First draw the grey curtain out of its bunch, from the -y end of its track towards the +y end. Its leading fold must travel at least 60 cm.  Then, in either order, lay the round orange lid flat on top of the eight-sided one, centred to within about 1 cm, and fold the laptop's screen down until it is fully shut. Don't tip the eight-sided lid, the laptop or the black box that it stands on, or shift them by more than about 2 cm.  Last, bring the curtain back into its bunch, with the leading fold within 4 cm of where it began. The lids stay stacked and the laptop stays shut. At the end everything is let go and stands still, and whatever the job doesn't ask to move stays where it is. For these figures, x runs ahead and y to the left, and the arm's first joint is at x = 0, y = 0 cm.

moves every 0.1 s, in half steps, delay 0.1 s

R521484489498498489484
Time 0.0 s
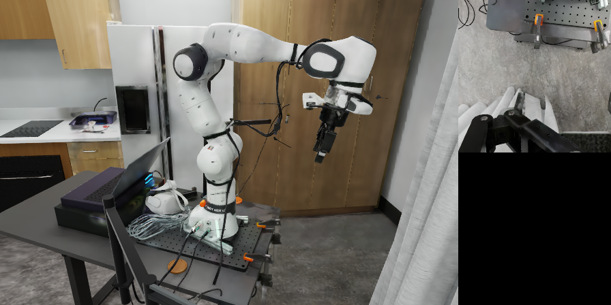C521 R569588458475597504523502597088e478519507

R543468478498498478484
R561452466496496467486
R571440463497496462500
R573434462498496459500
R574432463498496456500
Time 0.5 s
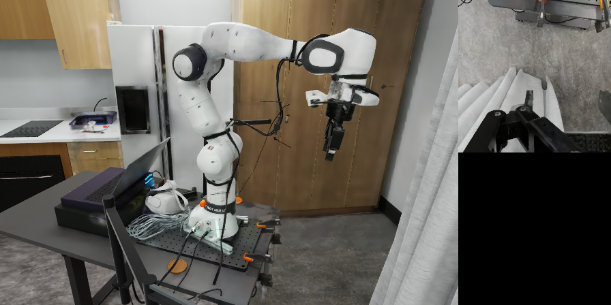C521 R577583453489599500522502598071e478519507

R574432463497494457500
R573434466497494457500
R573434466498494459500
R574434468498494459500
R576434467498494459500
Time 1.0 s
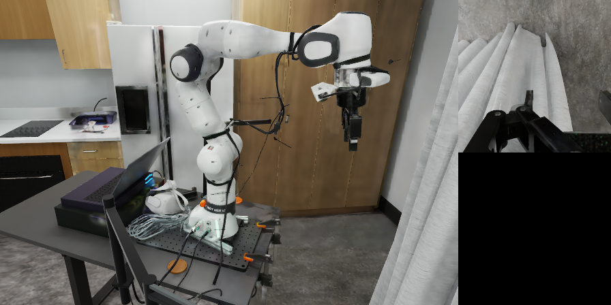C521 R590573446514599497520500598071e476519506

R576434467496492460500
R576434467496492460500
R575436465496492460500
R576436464496494460500
R578436463494494461500
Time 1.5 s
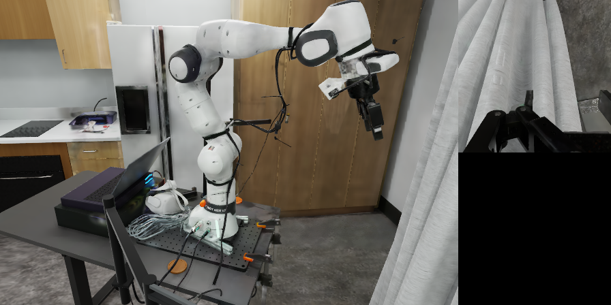C521 R603562439538592494517500599071e476519505

R580436462494494461500
R582436461494494461500
R572446464495494465500
R561454469496494472500
R541468479497496483500
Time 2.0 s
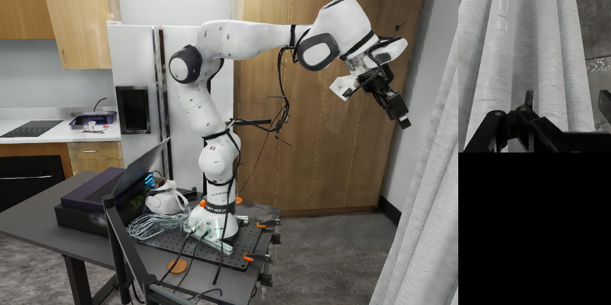C521 R615552433559580491515500599071e477519502

R528478487498496489500
R519484493499496494500
R516486495500496496500
R513488494
R513488494
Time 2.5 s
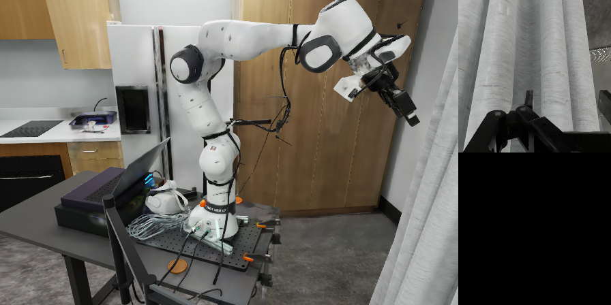C521 R618550431562578491514500599072e478519501

R511490495
R510494496
R506498499
hold
hold
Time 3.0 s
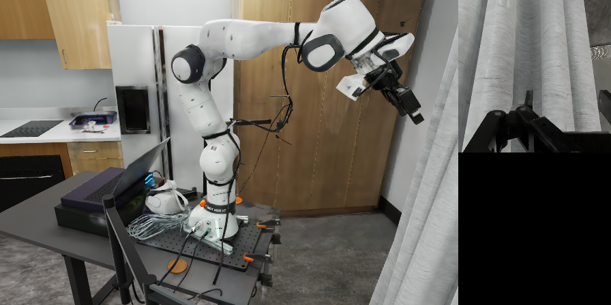C521 R620548431564577492513500599072e479518500

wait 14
R516500499
R536500497
R534500498
R546502495
R551502491
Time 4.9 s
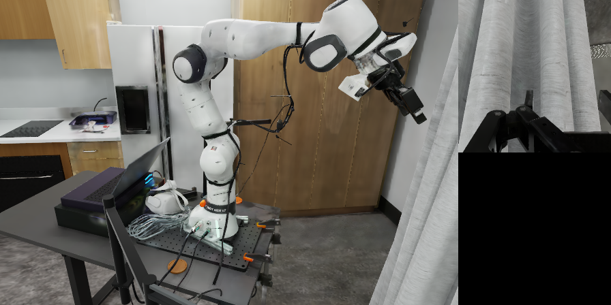C521 R622548431564576492512500599072e480518500

R553500490
R544500491
R541500491
R537500491
R535498492
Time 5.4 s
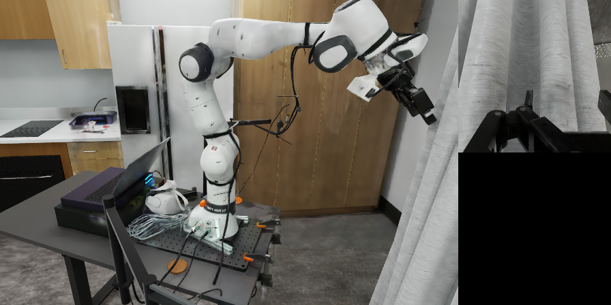C521 R628549431564576492512500599072e485517498

R535498492
R535500492
R535500492
R531500493
R524500492
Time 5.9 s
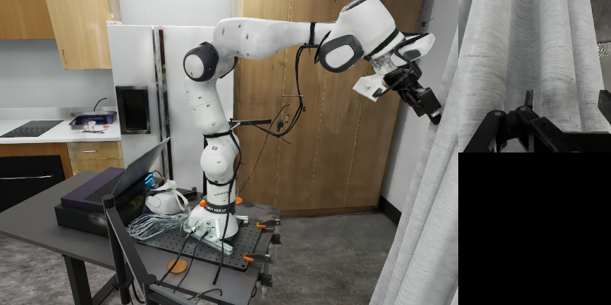C521 R631549430564576492512500599072e489517497

R519500493
R516500495
R514500496
R514500496
R512502497
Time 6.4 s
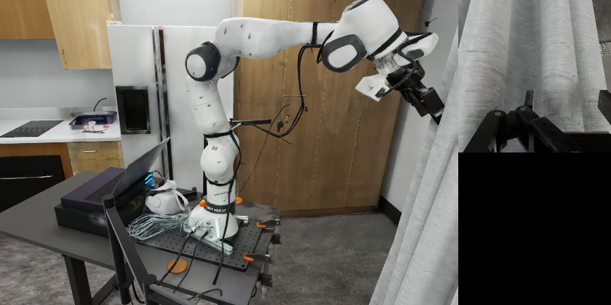C521 R633548430564576492512500599072e490517497

R510502496
R504502500
hold
hold
hold
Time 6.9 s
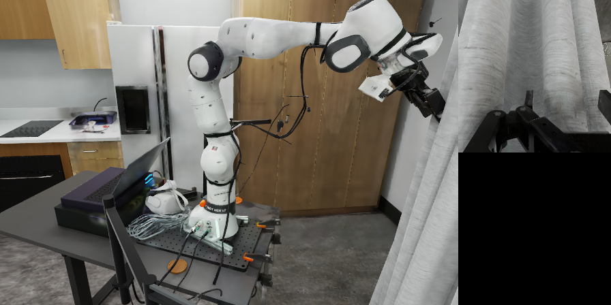C521 R635549429564577492513500599072e492517497

hold
hold
hold
hold
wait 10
R498504501500500500473
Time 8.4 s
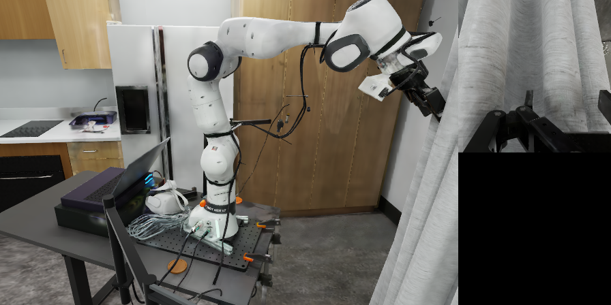C521 R634548429564577492513500599072e492517497

R500504500500500500473
R501504509500500500475
R506502513500500500484
R510502534500502500493
R513504558
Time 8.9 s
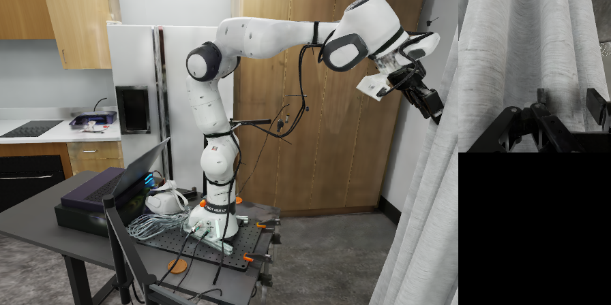C521 R633548430564577492512500599049e490517497

R510504588
R509504608
R508504603
R508504606
R508502606
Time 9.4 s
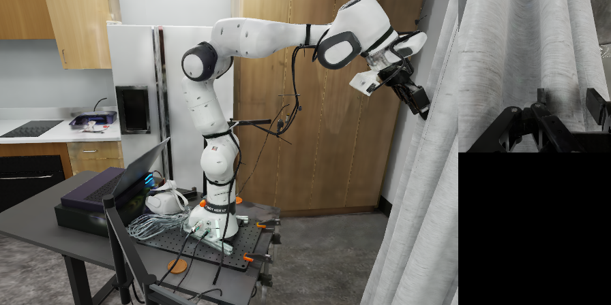C521 R632548443562578492513499599048e485517500

R509502605
R509502608
R507502609
R509502605
R509502605
